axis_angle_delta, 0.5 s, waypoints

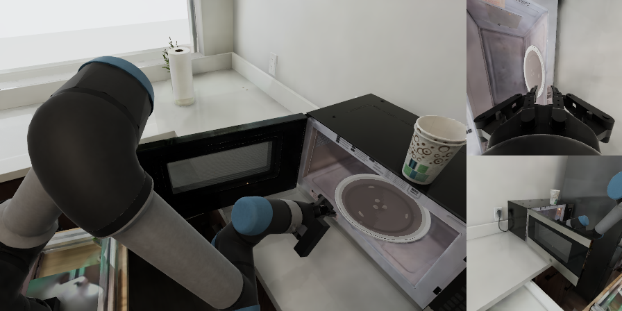R 755 37 124, 84 15 -52, -51 -12 -85, 30. Camera 386 -333 705, 22 75 -62, 96 -29 0

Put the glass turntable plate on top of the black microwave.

position: 1.6 0.5 -1.9; rotation: 0.77 -0.51 -0.39 2.4; gripper: 3.0
